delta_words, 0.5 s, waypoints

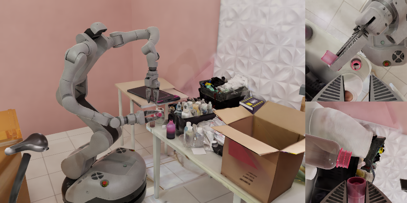R 39 787 1877, 93 -2 37, -11 -97 23, 33. L -2 700 1916, -1 100 0, -90 -1 43, 48. Camera 902, 0 34 94, 100 0 0

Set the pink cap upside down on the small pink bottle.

R left 30 up 13 away 22 tipnear 43 ccw 3 tipright 22 close 7 L up 1 ccw 1 open 2
